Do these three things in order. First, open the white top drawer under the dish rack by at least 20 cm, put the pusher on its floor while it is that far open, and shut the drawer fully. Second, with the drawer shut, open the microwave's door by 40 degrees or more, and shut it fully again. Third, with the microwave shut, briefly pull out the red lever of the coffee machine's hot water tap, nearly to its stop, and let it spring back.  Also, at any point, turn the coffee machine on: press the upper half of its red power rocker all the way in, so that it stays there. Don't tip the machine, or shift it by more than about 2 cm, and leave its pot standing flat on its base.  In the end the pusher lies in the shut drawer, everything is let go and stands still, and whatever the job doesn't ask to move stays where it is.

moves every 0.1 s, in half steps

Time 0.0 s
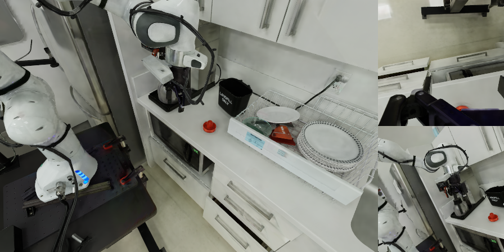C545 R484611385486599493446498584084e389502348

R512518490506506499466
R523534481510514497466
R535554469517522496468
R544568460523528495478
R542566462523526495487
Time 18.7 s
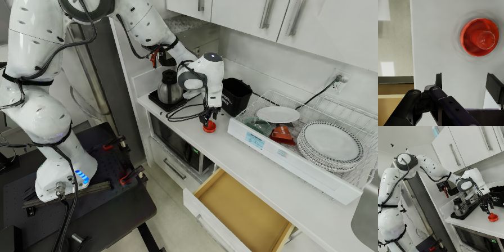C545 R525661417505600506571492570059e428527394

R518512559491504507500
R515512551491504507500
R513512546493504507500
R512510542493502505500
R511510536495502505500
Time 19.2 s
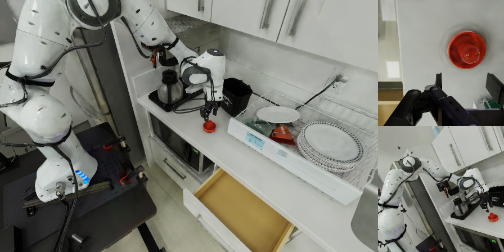C545 R526662426503600503571496571059e429532399

R510508530495502505500
R508506527495504505500
R508506525495504503500
R506506525495504503500
R506506527495502503500
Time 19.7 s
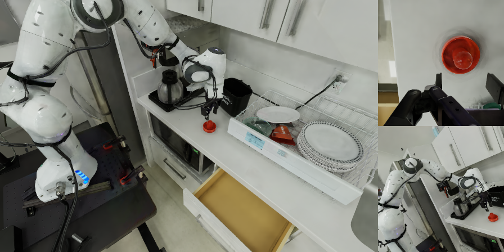C545 R527663429501600501571498570059e429535401

R505506521
R504504515
R505504509
R503502507
R503500507
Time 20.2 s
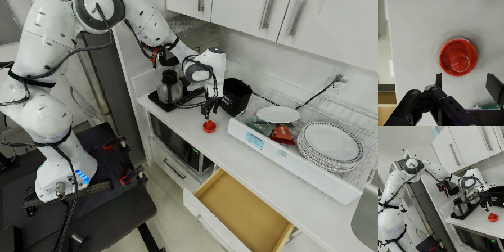C545 R527664431501600500571499571059e429536402

R503500507
R503500505
R504502503
hold
hold
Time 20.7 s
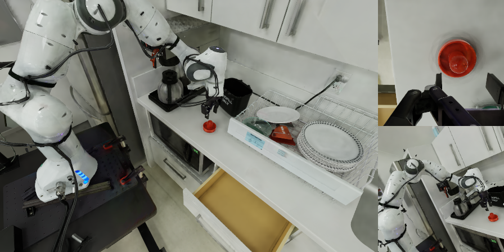C545 R527664432500600499571500570059e430537403

hold
hold
hold
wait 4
R495524503
R495548505
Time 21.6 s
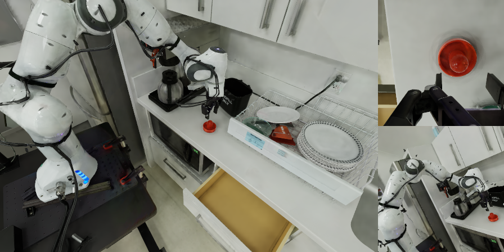C545 R527665432500600499572501570059e430538403

R497576504
R504594503
R512592502
R516584504505502497500
R517556507505500495500
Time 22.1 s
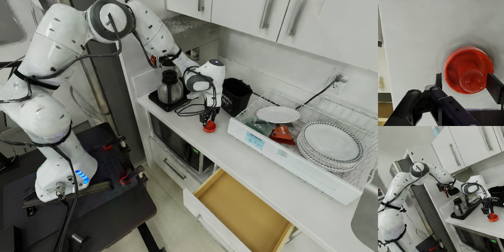C545 R525678430497600497572504569059e434544405

R517530510507500495500
R516512512507498495460
R512502512507498495460
R511502510507498495460
R509504507507498495460
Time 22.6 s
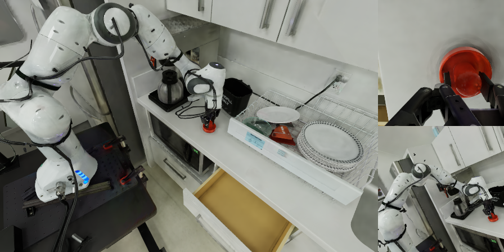C545 R527681431498600498572502569036e435546406

R507504505505498497461
R504504503502500498468
R500506500502500498468
R500506500500500498468
R500506500
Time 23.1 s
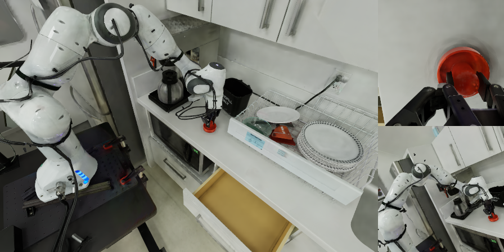C545 R528681432499600500572500569032e436546406

R498506498
R498506498
R498506498
R495490495
R491476491
R486450486
R479424479
R479424481
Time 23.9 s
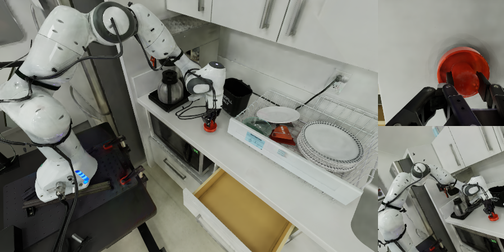C545 R528679431501600501572499569032e435545405

R476434484
R476450486
R476464484
R478470485495498503490
R480472485495498503490
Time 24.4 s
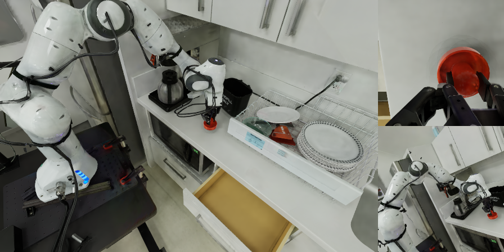C545 R527674430501600501572498569032e433541404

R481472489
R485478494
R488486496
R494494499
hold
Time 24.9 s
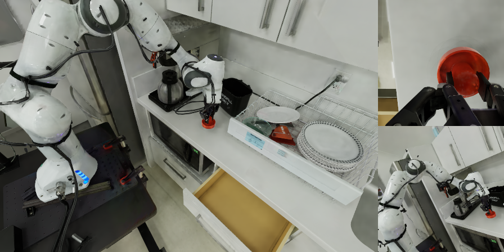C545 R525671429500600500571500570032e431538403

R504506501
R504506501
R506506503
R506506503
R506506503
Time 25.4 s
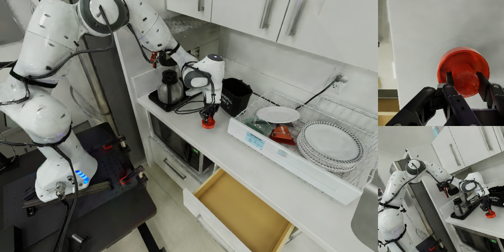C545 R525671429500600500572500570032e431538403

R506506503
R506506503
R506506503
R506504503
R506502503
R506502503
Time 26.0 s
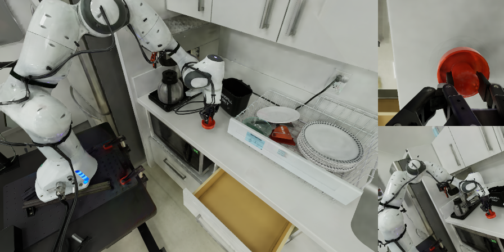C545 R525671429499600500572501570032e431538403

R506500503
R504500503
hold
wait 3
R496500473
R489500448
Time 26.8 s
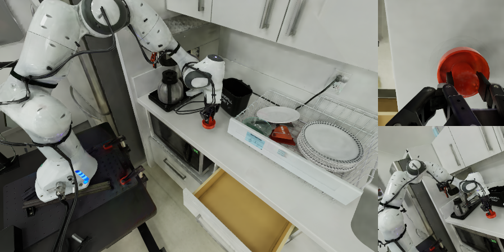C545 R525671429500600500572500569032e432539403

R483502421
R478500402
R472494397
R478488398504496499490
R486482401506496499490
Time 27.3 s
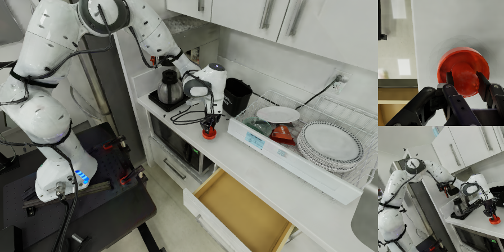C545 R525674412499600497573503568032e434537399

R494482402506496499490
R513482409506496499490
R528484415507496497490
R540486421507494497490
R530488448507494497490
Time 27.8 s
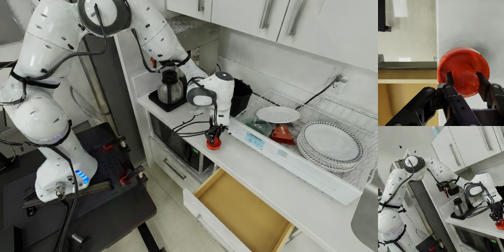C545 R530673394499600497573503568032e438535393

R539490453507494497490
R545494452506496499490
R556498446506496499490
R543502458506496501490
R544506450506496503490
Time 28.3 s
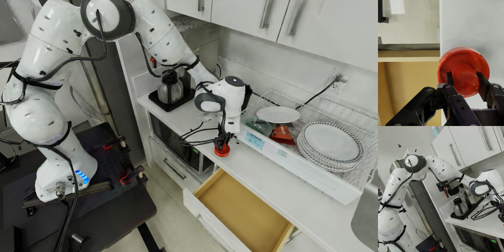C545 R538672385501600498573501568032e442537389

R542508445504494503490
R548508436504494501490
R537508453504494501490
R526508445506494501490
R517508438506494503490
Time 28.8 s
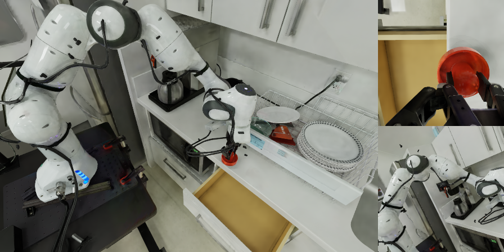C545 R545673372500600498573501568032e448540384

R511508425506496503490
R498506415506496501490
R486506413506496501490
R476506416506496501490
R475506446506496499490
